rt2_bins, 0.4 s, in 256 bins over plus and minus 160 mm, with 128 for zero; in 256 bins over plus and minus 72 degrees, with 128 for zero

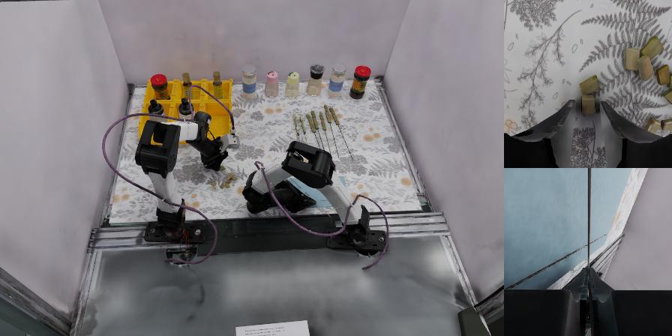R 132 -158 27, 47 -74 -47, 32 -36 88, 1. L 279 185 22, 13 -53 -84, -97 -23 0, 26. Camera -593 17 1155, 61 3 -79, 4 -100 0

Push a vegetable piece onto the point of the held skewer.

0 129 128 128 128 128 128 255 129 128 128 128 128 128 180
